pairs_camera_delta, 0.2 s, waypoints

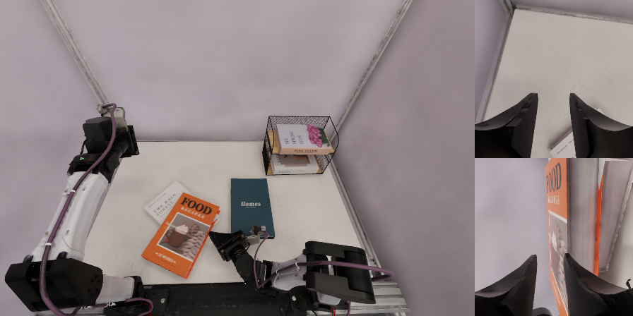R -83 277 712, -55 -55 63, 12 69 71, 28. L -388 -46 716, -21 -38 90, 98 -11 18, 36. Camera 836, 3 -64 -77

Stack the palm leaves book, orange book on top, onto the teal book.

R: position x=+3 y=+10 z=-3 rotation rx=-1.7 ry=-1.3 rz=+2.4 grip=-1 | L: position x=-5 y=-8 z=-13 rotation rx=+1.5 ry=+0.8 rz=+0.5 grip=+1
